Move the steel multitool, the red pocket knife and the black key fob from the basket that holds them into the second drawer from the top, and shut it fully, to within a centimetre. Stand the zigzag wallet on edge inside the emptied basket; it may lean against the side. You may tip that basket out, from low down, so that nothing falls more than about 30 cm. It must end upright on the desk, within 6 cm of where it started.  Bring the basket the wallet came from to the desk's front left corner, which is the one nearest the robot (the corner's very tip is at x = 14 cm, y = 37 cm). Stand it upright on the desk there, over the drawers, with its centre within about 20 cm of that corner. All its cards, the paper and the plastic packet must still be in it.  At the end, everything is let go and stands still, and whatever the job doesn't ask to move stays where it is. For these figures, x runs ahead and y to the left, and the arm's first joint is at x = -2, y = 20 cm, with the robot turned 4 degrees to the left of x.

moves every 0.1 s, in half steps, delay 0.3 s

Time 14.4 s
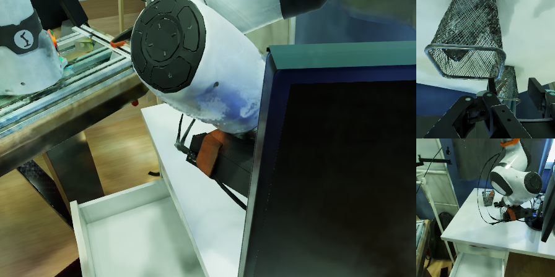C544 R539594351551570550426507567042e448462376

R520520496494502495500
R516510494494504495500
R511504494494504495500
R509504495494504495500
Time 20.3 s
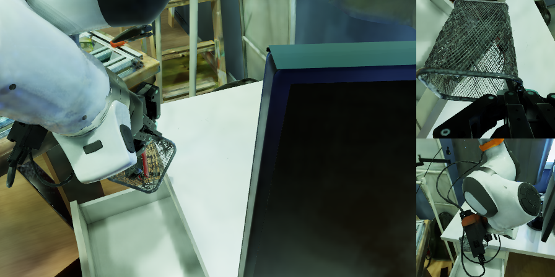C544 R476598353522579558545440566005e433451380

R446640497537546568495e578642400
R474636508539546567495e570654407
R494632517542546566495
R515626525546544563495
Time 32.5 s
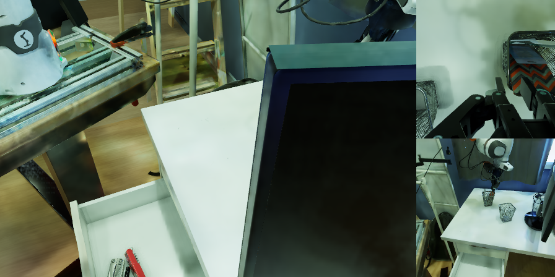C544 R569586384494598520573491568027e468473403

R492548521503502493500
R497536516505502494500
R499520513505502494495
R501512512505502494495
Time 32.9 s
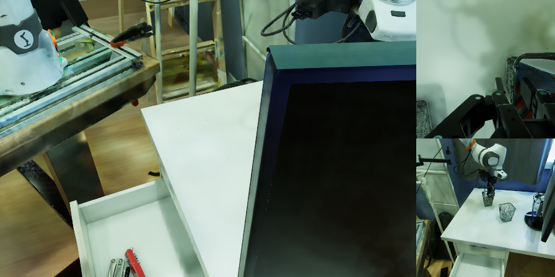C544 R564599390492598518571493570027e470475406

R501504512503500493500
R501504512503500493500
R501504512505500494500
R501504512505500494500
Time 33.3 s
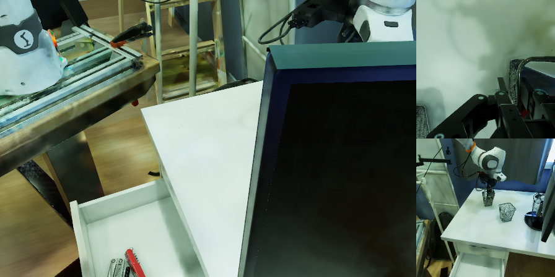C544 R563603391492598518572493569022e471476406

R499502511505500494500
R497500505
R496498503
R496494500
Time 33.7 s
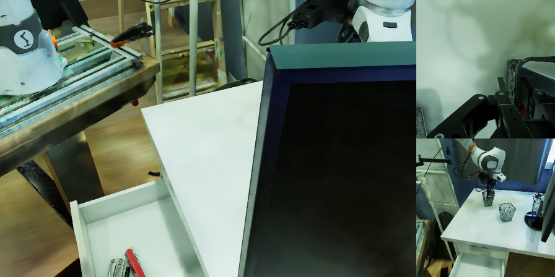C544 R564604392494598519572491569022e471476406

R496492500500500500478
R498492499500500500478
R498494499500500500482
R498498499500500500492
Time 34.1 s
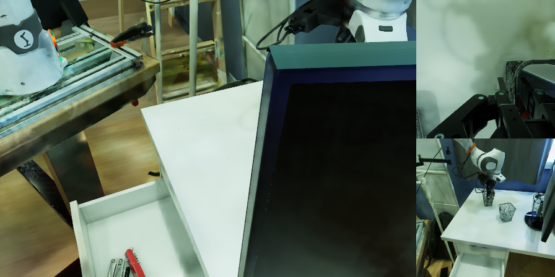C544 R564605392495598520572490569020e470476406

R498500499499500502495
R501498498500500500495
R502486501500500500495
R502474501
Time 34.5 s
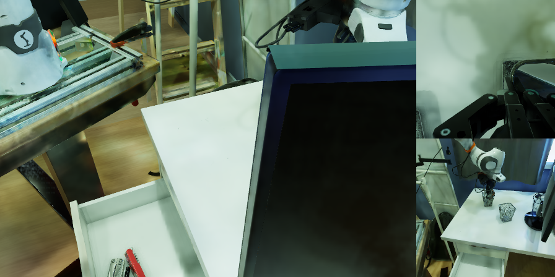C544 R564604392495598520572489569005e470475406

R502464501
R498456499
R496464500
R491476500
R490488498
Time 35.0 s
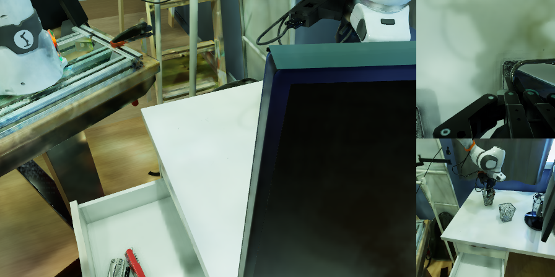C544 R565601392497598520572488569005e469474406

R488496497497500505495
R490498498497500505495
R491498496497500505495
R494496495
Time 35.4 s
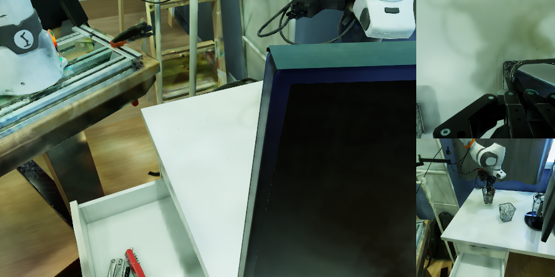C544 R565598393498598521571487569005e468472406

R497496496
R500496496
hold
hold
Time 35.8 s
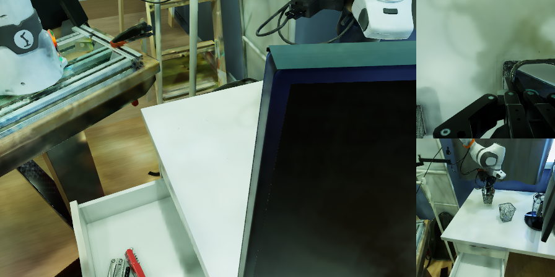C544 R564598393496598521571488569005e468472406

R504502500
R504502502
R504502502
R504502500
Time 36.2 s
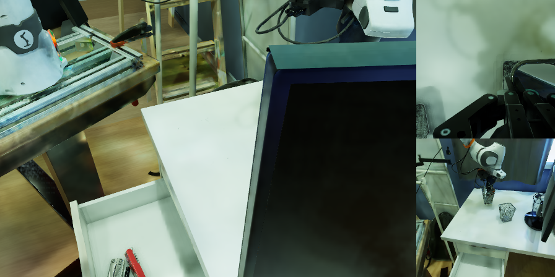C544 R563597392495598520572489569005e467471406

R504502500
R503502499
R484504497500498500495
R464504496500496500495
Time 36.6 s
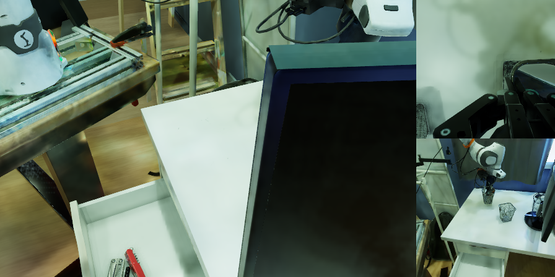C544 R563597393495598520572490569005e467471406

R414504495500490500495
R366500493500484500495
R325494491501480498495
R300488493500478496495
R288482496501476494495
R283482498501476494495
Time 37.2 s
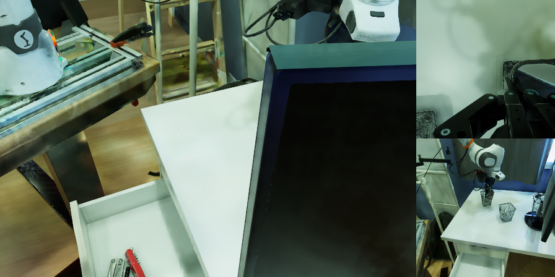C544 R554599391492598519570492571005e464468406

R282480499502476492495
R283482498502476492495
R291484497500476491495
R300486497500476491495
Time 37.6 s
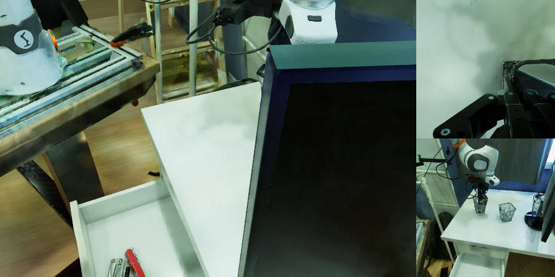C544 R528599389489598519563492577005e452456406

R335494498500480491495
R368502500501484489495
R412512499501490489495
R442522497500492491495
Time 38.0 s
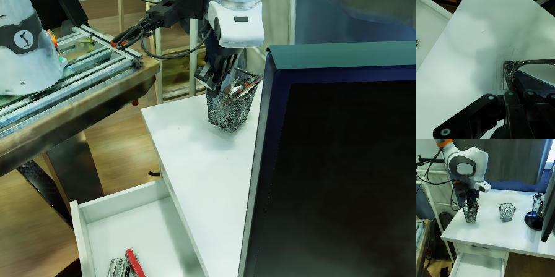C544 R500599388487597518555492583005e438447405

R466522497499494493495
R479520497499496493495
R490514498499498493495
R495510497499498493495
